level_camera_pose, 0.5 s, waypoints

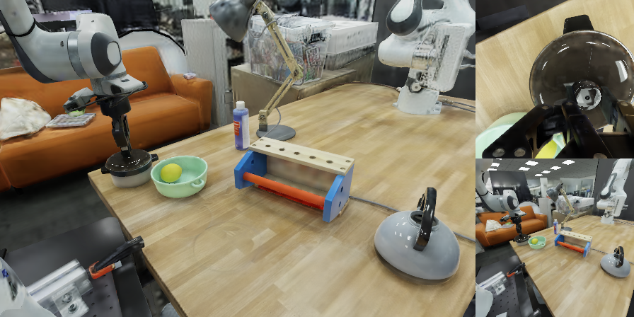R -334 352 723, 0 100 -2, -27 2 96, 31. Camera 446, -2 48 88, 100 5 0
R417588431500600498473502596031

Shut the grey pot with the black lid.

R416588431500600500473500596000
